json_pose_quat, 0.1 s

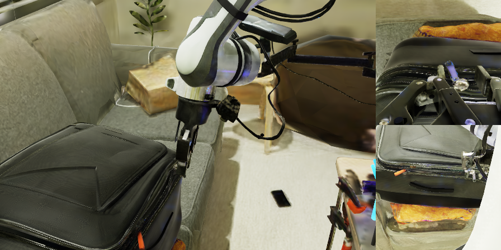R 519 -93 338, 14 20 -97, 2 98 20, 44. Camera 369 735 871, 15 -88 -45, -99 -17 0
{"arm": {"position": [0.519, -0.093, 0.338], "rotation": [0.068, 0.015, 0.992, 0.101], "gripper": 0.044}}

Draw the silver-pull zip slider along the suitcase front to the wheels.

{"arm": {"position": [0.519, -0.094, 0.337], "rotation": [0.068, 0.015, 0.993, 0.100], "gripper": 0.040}}
